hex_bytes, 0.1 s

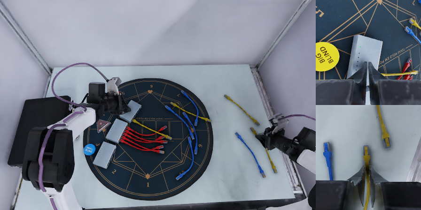R 474 818 286, -34 58 74, 91 1 40, 6. L -123 792 404, 56 64 52, 82 -51 -26, 0. Camera 837, 2 88 47, 100 -2 0

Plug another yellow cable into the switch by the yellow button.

8CF7E47598117EE819FFF800800800800800800FFF
